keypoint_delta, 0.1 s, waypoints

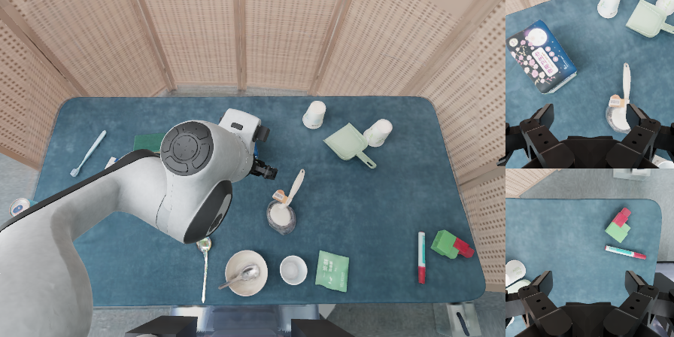R 551 544 177, 0 100 -1, 2 -1 -100, 85. L 0 607 246, 24 92 31, 90 -10 -42, 85. Camera 856, 1 93 36, 100 -1 0

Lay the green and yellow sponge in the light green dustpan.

R500500499500499497499501506 L406495524517480526516523438
